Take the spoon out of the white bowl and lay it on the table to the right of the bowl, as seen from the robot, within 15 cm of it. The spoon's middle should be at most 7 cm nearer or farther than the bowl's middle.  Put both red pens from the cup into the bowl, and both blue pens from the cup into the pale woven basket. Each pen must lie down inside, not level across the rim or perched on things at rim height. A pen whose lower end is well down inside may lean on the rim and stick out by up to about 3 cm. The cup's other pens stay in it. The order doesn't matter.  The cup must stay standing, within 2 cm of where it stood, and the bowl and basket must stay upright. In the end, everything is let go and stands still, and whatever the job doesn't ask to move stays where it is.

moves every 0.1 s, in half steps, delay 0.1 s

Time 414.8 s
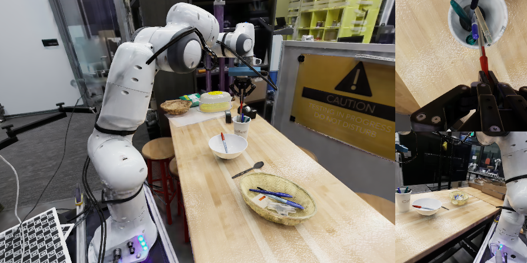C527 R551585493500600500404500527007e477509400

hold
hold
hold
hold
hold
hold
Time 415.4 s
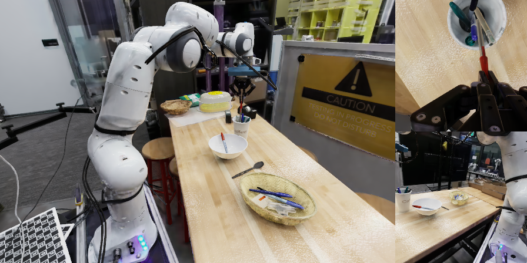C527 R551585493500600500404500526007e476508399

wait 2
R507464519
R514426536503500501493
R523384535512500507493
R528360532520498513493
R514360507526498519493
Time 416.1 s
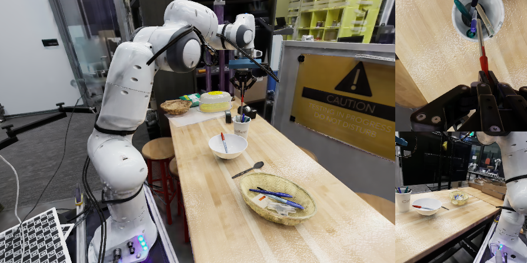C527 R553574494501600503404501527007e476508399

R498370482528496522493
R469412463521494518493
R440448451511494514493
R415476445506492510493
R421494458503492508493
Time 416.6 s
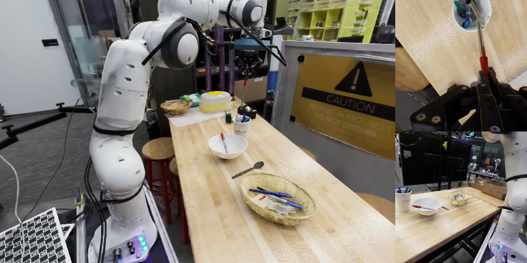C527 R554555490496599515405492529007e475505394

R422516457500492504493
R427534457499494503493
R424550452498494501493
R440540462501494502493
R443548463492492495493
